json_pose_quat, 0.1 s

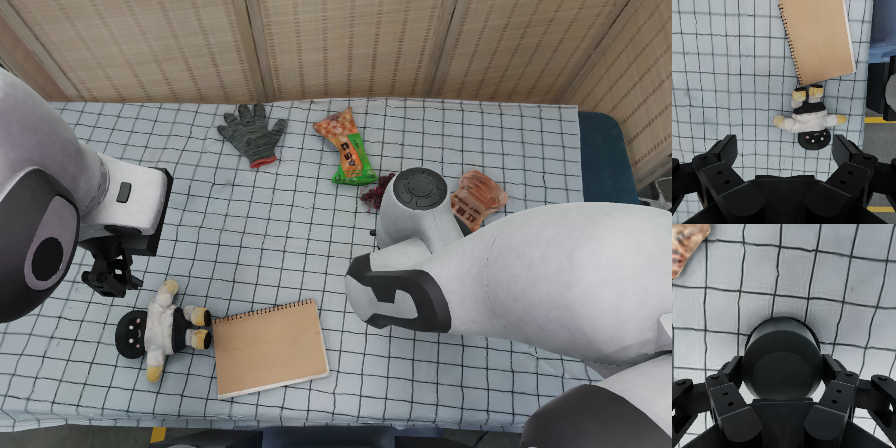R 410 -118 54, 0 -1 -100, -100 -5 0, 67. L 333 250 322, 1 1 -100, -100 3 -1, 85. Camera 154 -18 874, 38 1 -93, 4 -100 0
{"right": {"position": [0.410, -0.118, 0.054], "rotation": [0.002, 0.723, -0.691, 0.003], "gripper": 0.067}, "left": {"position": [0.333, 0.250, 0.322], "rotation": [0.008, -0.696, 0.718, 0.002], "gripper": 0.085}}

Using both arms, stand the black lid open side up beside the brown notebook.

{"right": {"position": [0.408, -0.119, 0.059], "rotation": [0.002, 0.724, -0.690, 0.003], "gripper": 0.027}, "left": {"position": [0.337, 0.229, 0.307], "rotation": [-0.033, -0.698, 0.716, -0.013]}}
